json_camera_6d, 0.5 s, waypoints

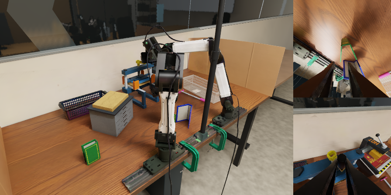R -12 -252 1184, -36 -11 93, 93 -16 34, 18. L 125 43 972, 1 88 47, 12 -47 87, 33. Camera 646, -1 -88 -47
{"right": {"position": [-0.012, -0.252, 1.184], "rotation": [-0.112, -0.981, -0.157, 0.926, -0.160, 0.341], "gripper": 0.018}, "left": {"position": [0.125, 0.043, 0.972], "rotation": [-0.992, -0.048, 0.115, 0.124, -0.469, 0.874], "gripper": 0.033}}

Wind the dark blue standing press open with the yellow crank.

{"right": {"position": [-0.012, -0.238, 1.188], "rotation": [-0.152, -0.979, -0.139, 0.917, -0.192, 0.350], "gripper": 0.000}, "left": {"position": [0.125, 0.043, 0.972], "rotation": [-0.992, -0.048, 0.115, 0.124, -0.468, 0.875], "gripper": 0.032}}
